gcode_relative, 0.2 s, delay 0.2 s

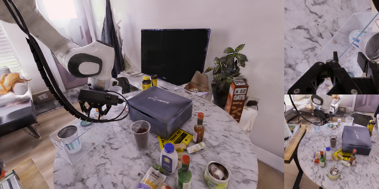R 406 122 196, -24 24 -94, -69 64 35, 43. Camera 160 -411 579, 66 59 -47, 62 -78 -9

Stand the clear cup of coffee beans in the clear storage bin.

G91 G1 X27.6 Y-43.9 Z-4.9 A0.2 B0.2 C-6.3 S42.2
